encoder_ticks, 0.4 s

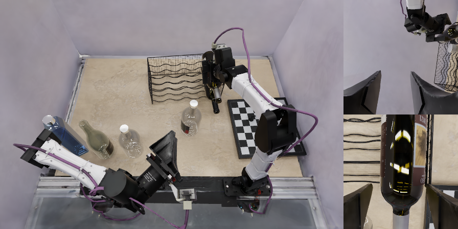R joints 18 102 87 -30 12 7, 458 -181 182, 71 4 -70, 9 -100 3, 82. L joints -115 62 49 35 -68 105, 55 12 414, 70 -70 13, 2 -16 -99, 43. Camera -161 16 949, 48 0 -88, 0 -100 0
2255,3204,3036,1710,2183,2131,82,745,2753,2608,2441,1279,3246,43

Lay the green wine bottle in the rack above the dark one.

2271,3170,3159,1543,2196,2147,82,745,2753,2608,2441,1279,3246,42
